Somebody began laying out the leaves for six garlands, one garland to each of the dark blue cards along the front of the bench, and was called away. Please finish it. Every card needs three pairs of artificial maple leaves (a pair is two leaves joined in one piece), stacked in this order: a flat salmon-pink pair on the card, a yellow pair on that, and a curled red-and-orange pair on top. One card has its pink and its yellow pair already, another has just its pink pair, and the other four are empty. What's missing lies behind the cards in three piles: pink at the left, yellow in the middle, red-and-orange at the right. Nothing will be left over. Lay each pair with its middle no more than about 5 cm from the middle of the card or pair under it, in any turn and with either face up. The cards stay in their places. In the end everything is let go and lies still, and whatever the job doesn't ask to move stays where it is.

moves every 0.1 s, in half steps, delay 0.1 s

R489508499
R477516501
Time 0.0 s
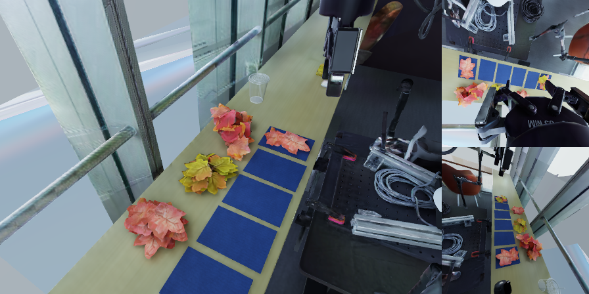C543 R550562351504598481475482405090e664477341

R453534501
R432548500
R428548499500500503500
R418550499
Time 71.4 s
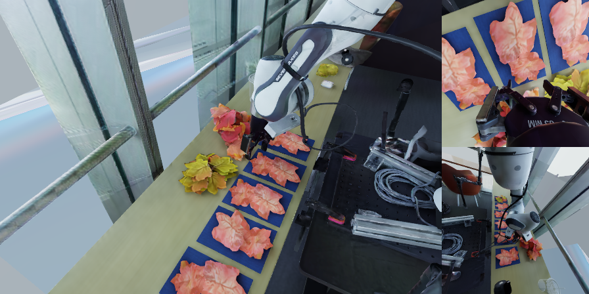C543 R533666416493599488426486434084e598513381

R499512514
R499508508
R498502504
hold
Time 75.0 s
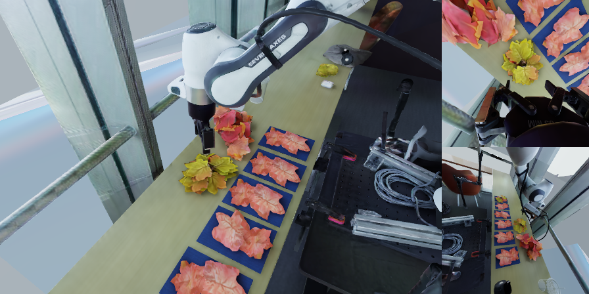C543 R487637398497600500532501405090e591515371

R487496485497492497500
R492498488497492497500
R497500490497494497500
R499502490497494497500
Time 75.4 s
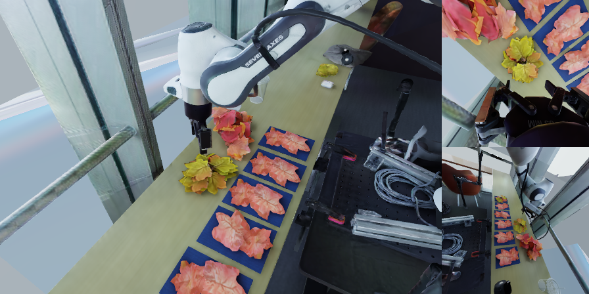C543 R485636397496600500533501406090e591516371

R499502490497494497500
R501500492497494497500
R501500492497494497500
R499500493
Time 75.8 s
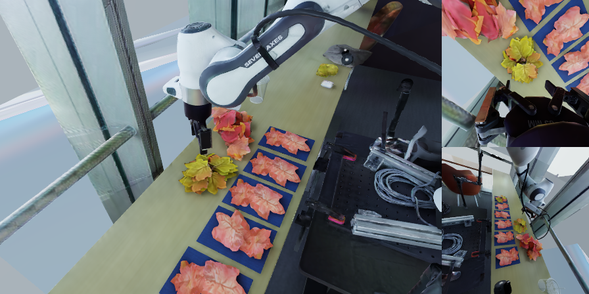C543 R485636397497600500535501406090e590516371

R498500494
R499500496
hold
hold
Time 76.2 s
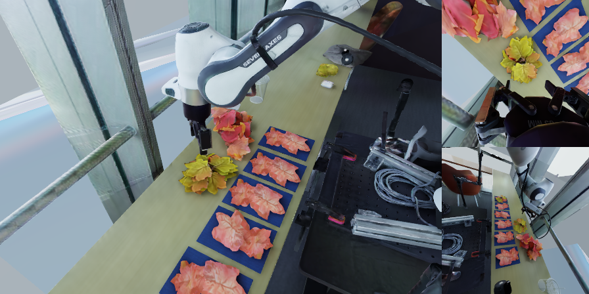C543 R485636396498600499536500407090e590517371

hold
hold
hold
hold
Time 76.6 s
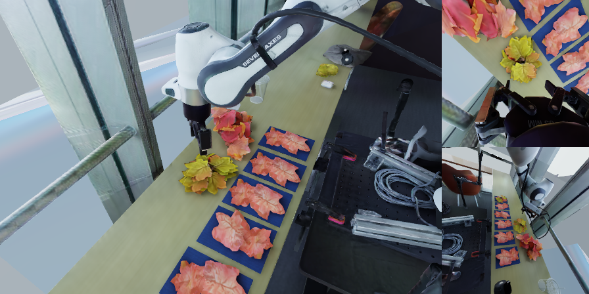C543 R485636396498600499536499407090e590517371

hold
R500506494500492500500
R498512489498486501500
R497518481497472505500
R495524478495462507500
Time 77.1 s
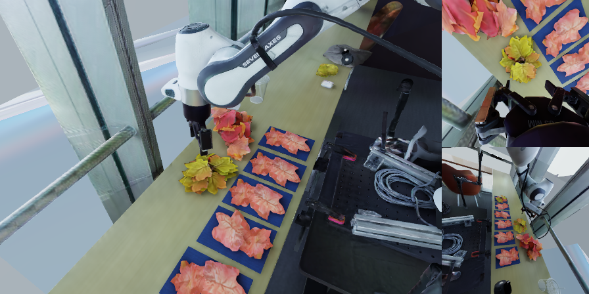C543 R485637395498600498540499408090e590517371

R493528480493454511500
R493532482495452512500
R494532487495450515500
R497532487496450514500
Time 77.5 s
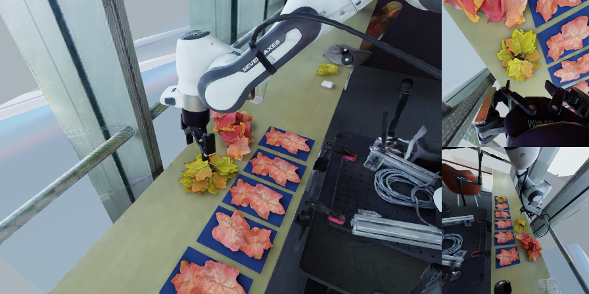C543 R484640392496600494559497420090e589519373

R498532489497450515500
R498532489499448517500
R497532490499448517500
R498534491499448517500
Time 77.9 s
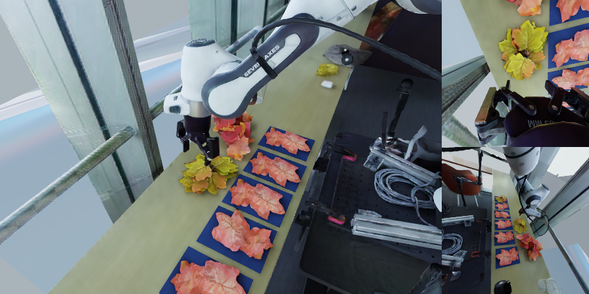C543 R483645390492599489578499437090e590521376

R495542491500458516500
R493552492502466514500
R495542494503480510500
R493542492504488507500
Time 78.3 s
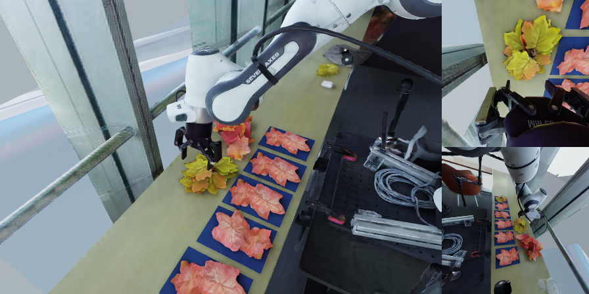C543 R483651389490599486589503454090e590525380

R491538492502494506500
R488528495502496506500
R486528496502496506500
R485526497502498506500
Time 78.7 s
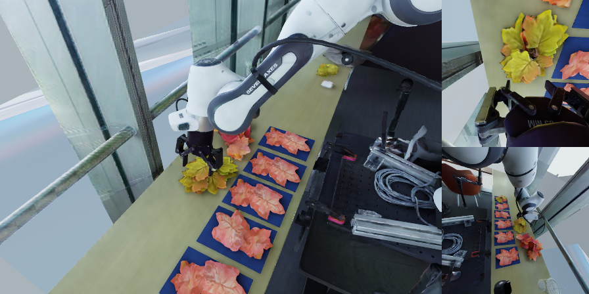C543 R483657387490598486590503457090e588528381

R483524499502498506500
R483522499504498505500
R483522499504498505500
R485518497505498506500
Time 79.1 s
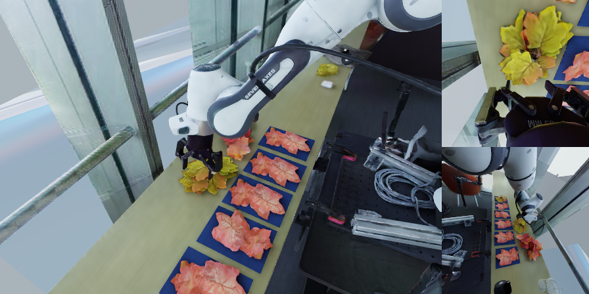C543 R483660387490598485590503457090e588530381

R486518499505498506500
R486518499505498506500
R487514500504498505500
R487510503504498505500
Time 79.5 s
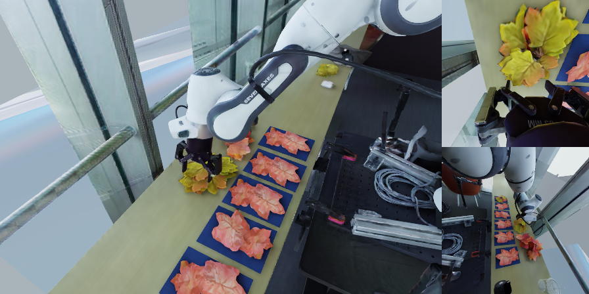C543 R482662386489598485590503457090e587532381

R487506503504498505500
R490502503504498505500
R491502502505498503500
R491502502505498503500
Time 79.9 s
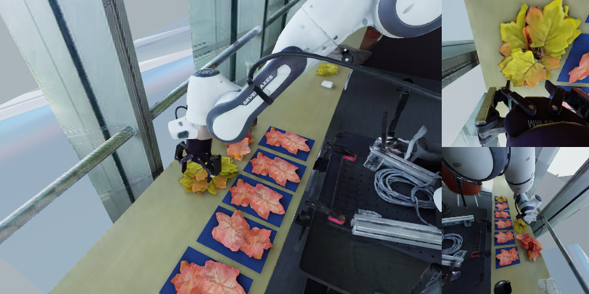C543 R482663387489598485590504457090e587533381

R493502501
R494502500
hold
hold
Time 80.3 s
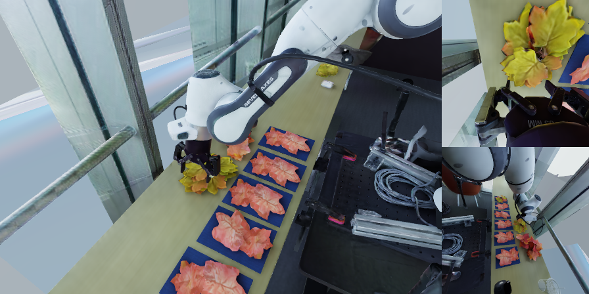C543 R481663387488598486591506459090e586533381

hold
hold
hold
R501502502
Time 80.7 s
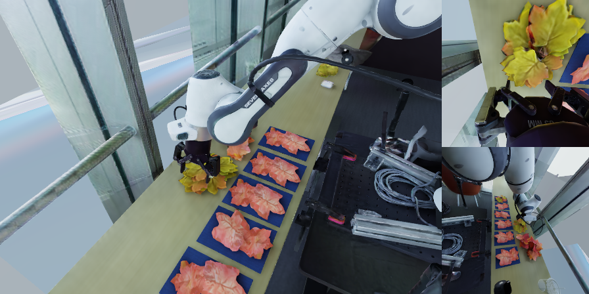C543 R481663387488598487591506458090e586533381

R503504503
R503504503500500500460
R503504503500500500460
R503504503500500500460
